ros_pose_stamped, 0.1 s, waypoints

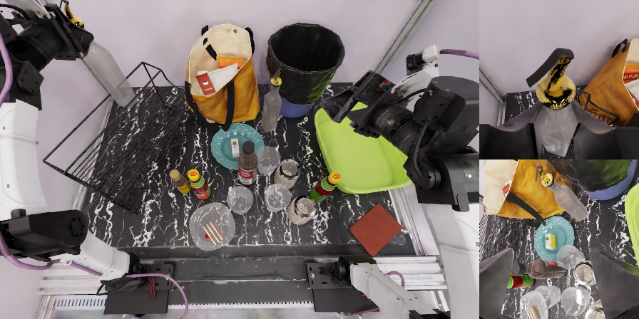R 341 -233 384, 90 27 -35, 5 -85 -53, 86. L 525 361 443, 98 -14 -15, -14 -99 3, 27. Camera 28 -13 780, 43 1 -90, -1 -100 -2
right_pose: {position: {x: 0.3409, y: -0.2329, z: 0.3838}, orientation: {x: -0.811, y: 0.126, z: -0.515, w: 0.245}}
right_gripper: {position: 0.0864}
left_pose: {position: {x: 0.5250, y: 0.3605, z: 0.4432}, orientation: {x: 0.757, y: -0.045, z: 0.650, w: 0.055}}
left_gripper: {position: 0.0267}

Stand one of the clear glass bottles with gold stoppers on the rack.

right_pose: {position: {x: 0.3409, y: -0.2329, z: 0.3840}, orientation: {x: -0.811, y: 0.126, z: -0.516, w: 0.245}}
left_pose: {position: {x: 0.5548, y: 0.3402, z: 0.4032}, orientation: {x: 0.748, y: -0.052, z: 0.659, w: 0.055}}
left_gripper: {position: 0.0000}
